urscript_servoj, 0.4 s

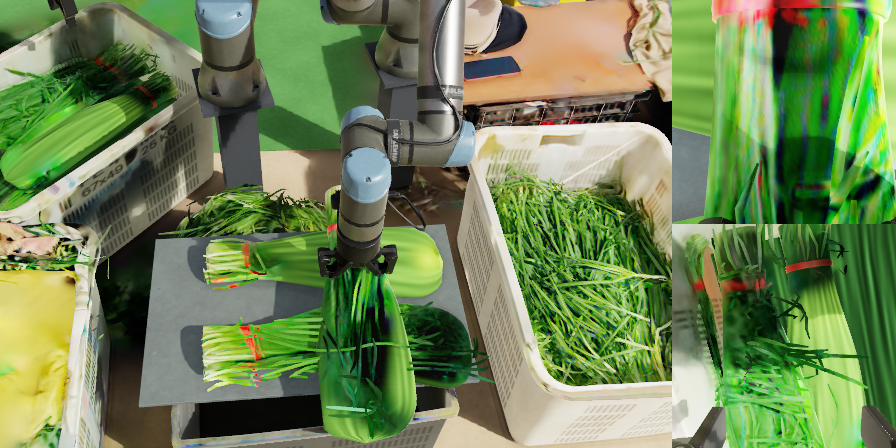R joints -199 -91 -130 -47 90 138, -254 -554 487, 0 1 -100, 92 39 0, 87. L joints -105 -126 -98 -47 89 -184, 565 -85 387, -4 1 -100, 20 98 0, 66. Camera 1280 -354 1481, -61 19 -77, 27 96 3
servoj([-3.4662, -1.5914, -2.2725, -0.8234, 1.5770, 2.4120]) # right
rq_move(2) # right
servoj([-1.8344, -2.2007, -1.7173, -0.8145, 1.5572, -3.2101]) # left
rq_move(62) # left

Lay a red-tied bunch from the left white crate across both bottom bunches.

rq_move(1) # right
servoj([-1.8346, -2.2117, -1.7204, -0.8002, 1.5576, -3.2109]) # left
rq_move(176) # left
